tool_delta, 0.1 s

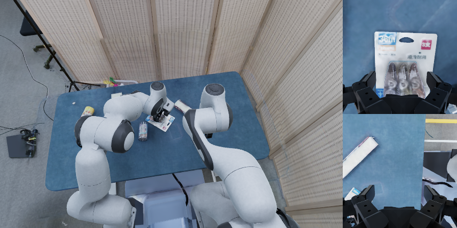R 157 928 424, 2 100 -3, 14 -3 -99, 85. L -82 1174 630, 1 100 -1, -50 0 -86, 85. Camera 1224, -1 88 48, 100 1 0

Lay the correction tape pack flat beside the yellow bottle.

L499503516500499497500
